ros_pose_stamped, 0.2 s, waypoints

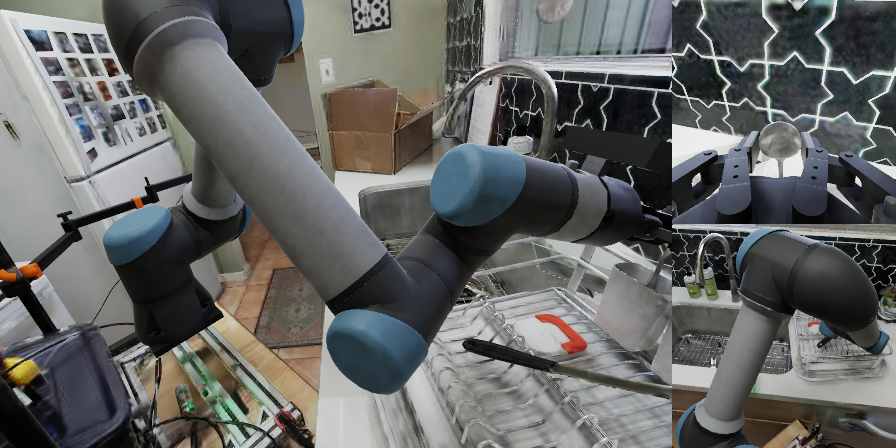R 414 -657 207, 78 -49 -39, -53 -85 0, 37. Camera -88 -652 435, 58 69 -44, 71 -69 -14
pose: {position: {x: 0.4142, y: -0.6565, z: 0.2070}, orientation: {x: 0.801, y: -0.229, z: 0.532, w: 0.153}}
gripper: {position: 0.0373}

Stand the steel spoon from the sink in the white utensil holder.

pose: {position: {x: 0.4129, y: -0.6553, z: 0.2027}, orientation: {x: 0.801, y: -0.230, z: 0.532, w: 0.153}}
gripper: {position: 0.0601}
